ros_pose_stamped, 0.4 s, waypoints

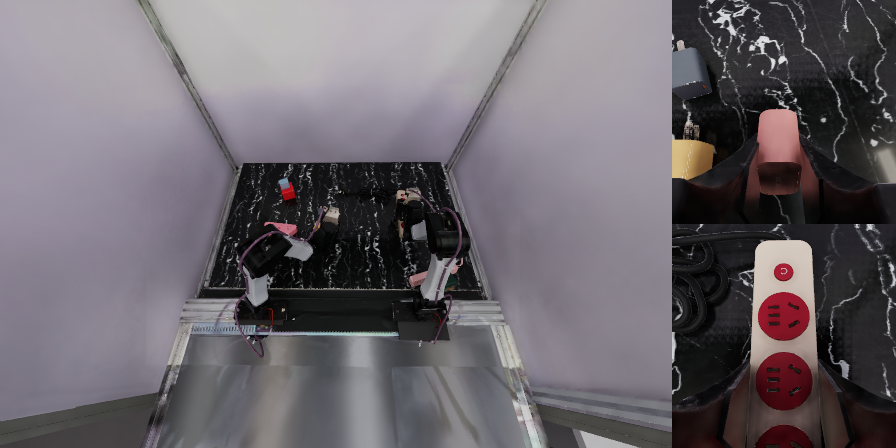R 467 -299 20, 91 -5 -42, -6 -100 0, 46. L 361 33 39, 88 -23 -40, -26 -97 0, 27. Camera -168 -2 964, 50 2 -86, 1 -100 -2
right_pose: {position: {x: 0.4671, y: -0.2986, z: 0.0199}, orientation: {x: 0.841, y: -0.026, z: 0.540, w: 0.014}}
right_gripper: {position: 0.0465}
left_pose: {position: {x: 0.3609, y: 0.0331, z: 0.0391}, orientation: {x: 0.830, y: -0.110, z: 0.542, w: 0.069}}
left_gripper: {position: 0.0270}

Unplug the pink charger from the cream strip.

right_pose: {position: {x: 0.4829, y: -0.3111, z: 0.0217}, orientation: {x: 0.836, y: -0.033, z: 0.548, w: 0.018}}
right_gripper: {position: 0.0021}
left_pose: {position: {x: 0.3612, y: 0.0338, z: 0.0405}, orientation: {x: 0.824, y: -0.110, z: 0.551, w: 0.064}}
left_gripper: {position: 0.0000}
